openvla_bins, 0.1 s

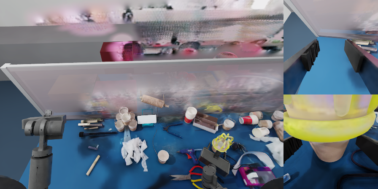R 519 372 930, 58 -35 73, 80 44 -41, 96. L -522 139 797, -33 3 94, 94 -4 33, 43. Base. Camera 960, -1 -71 -71

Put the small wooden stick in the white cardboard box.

120 128 114 128 128 128 255 128 128 128 128 128 128 113 128 128 128
